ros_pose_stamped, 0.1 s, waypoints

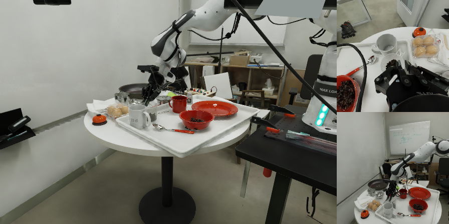R 715 191 85, -1 62 -78, 99 -10 -9, 22. Camera -42 846 408, 63 -69 -35, -74 -67 0
pose: {position: {x: 0.7148, y: 0.1915, z: 0.0853}, orientation: {x: -0.709, y: -0.624, z: -0.213, w: 0.251}}
gripper: {position: 0.0216}

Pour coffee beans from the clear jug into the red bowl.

pose: {position: {x: 0.7198, y: 0.1922, z: 0.0808}, orientation: {x: -0.706, y: -0.628, z: -0.223, w: 0.239}}
gripper: {position: 0.0222}
